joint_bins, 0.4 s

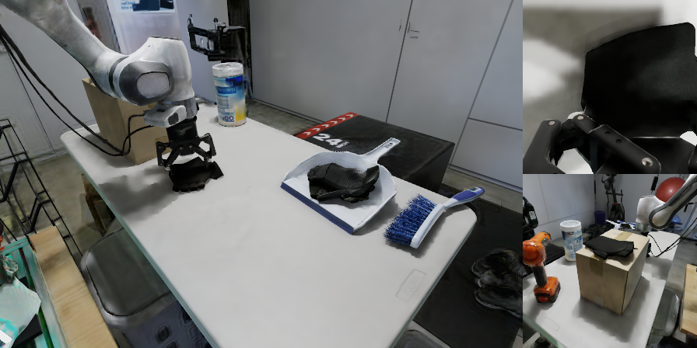R joints 37 3 -32 -141 1 144 117, 472 37 11, -1 -2 -100, 92 -39 0, 88. Camera 165 -593 434, 57 62 -54, 73 -69 -3

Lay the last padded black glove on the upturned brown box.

129 128 128 128 129 128 127 255
